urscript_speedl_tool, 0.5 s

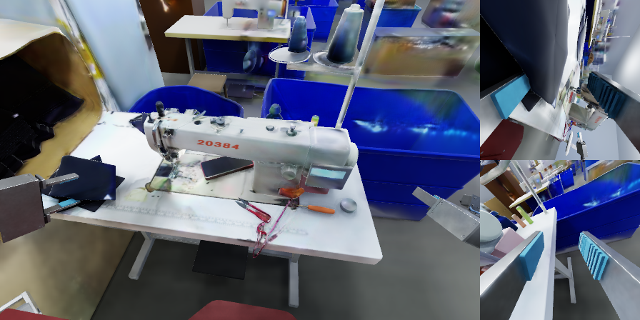R 463 468 328, -3 41 91, 91 39 -15, 44. L -482 527 398, 49 43 76, 22 -90 37, 74. Base. Head 9 46. Camera 586, 0 71 70, 100 0 0

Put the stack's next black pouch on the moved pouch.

speedl(in_tool([0.000, 0.000, 0.000, 0.00, 0.00, 0.00]), a=5) # right
rq_move(102) # right
speedl(in_tool([0.001, 0.000, -0.039, 0.11, 0.01, 0.01]), a=5) # left
rq_move(0) # left
set_base([0.000, 0.000, -0.002])
set_head([0.00, 0.00])
